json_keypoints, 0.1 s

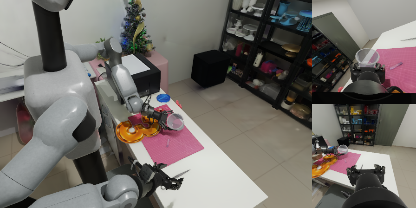R 297 -322 188, 78 25 -58, 31 -95 1, 89. L 531 -1 70, 75 -53 -39, -66 -54 -53, 82. Camera 20 -681 926, 36 68 -64, 88 -47 0
{"right": {"points": [203.6, -351.4, 257.3, 279.9, -269.8, 187.3, 313.9, -373.7, 188.6]}, "left": {"points": [440.8, 63.2, 116.8, 497.6, -27.9, 42.9, 564.3, 26.7, 96.8]}}

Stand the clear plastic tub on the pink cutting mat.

{"left": {"points": [439.3, 77.5, 114.7, 497.1, -13.4, 43.6, 560.2, 46.6, 81.9]}}
